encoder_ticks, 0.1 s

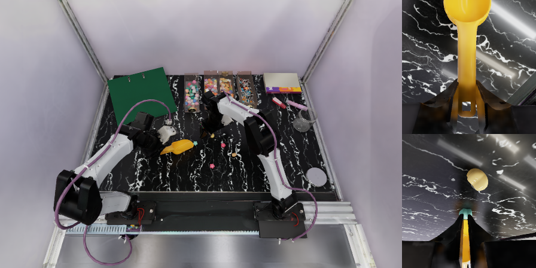R joints 33 134 107 -61 -12 90, 347 7 33, -7 20 -98, -83 -55 -5, 5. L joints -19 72 49 -46 15 37, 228 206 102, 25 -36 -90, -85 -53 -2, 22. Camera -178 6 956, 50 1 -86, 1 -100 -1
2425,3573,3270,1355,1913,3071,5,1831,2866,2604,1524,2220,2470,22

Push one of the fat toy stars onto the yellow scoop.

2429,3584,3236,1404,1912,3080,5,1821,2888,2612,1494,2199,2456,0
